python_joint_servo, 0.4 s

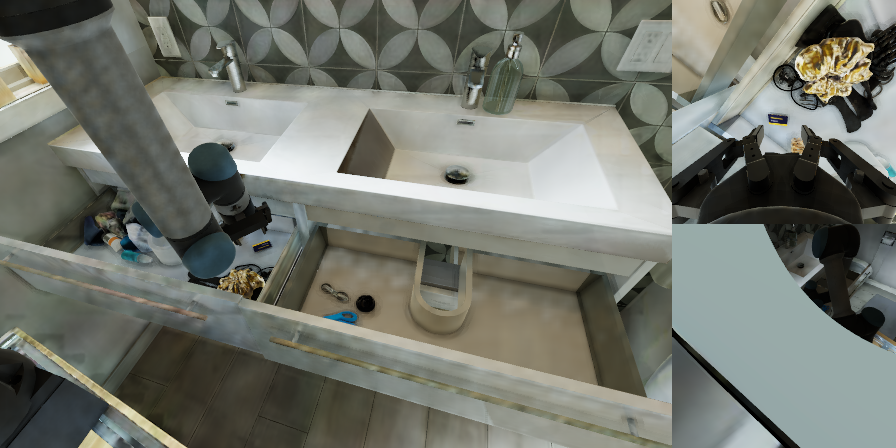R joints -212 -42 129 -185 -77 103, 502 -86 -152, 25 12 -96, -71 70 -10, 59. Camera 28 -505 445, 66 26 -70, 30 -95 -6
arm.servo_j([-3.695, -0.737, 2.251, -3.235, -1.341, 1.801])
arm.gripper.move(0.059)

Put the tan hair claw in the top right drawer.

arm.servo_j([-3.544, -0.590, 2.211, -3.441, -1.281, 2.128])
